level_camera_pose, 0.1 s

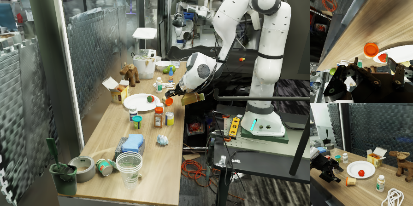R 102 697 1363, -36 71 61, -86 -1 -50, 75. Camera 769, 0 48 88, 100 0 0
R525674591464571561414499450075

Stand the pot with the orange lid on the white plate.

R524675591463570561414499450075
